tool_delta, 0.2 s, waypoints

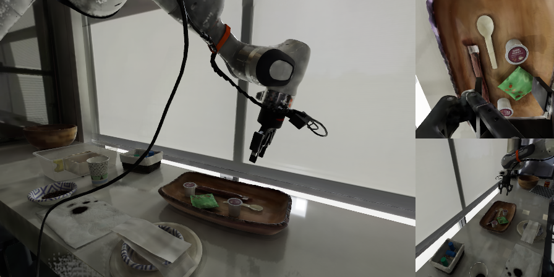R 166 197 636, -21 97 15, -56 1 -83, 62. Camera 407, 1 21 98, 100 -3 0

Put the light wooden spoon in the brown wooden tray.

R499499500499499502501
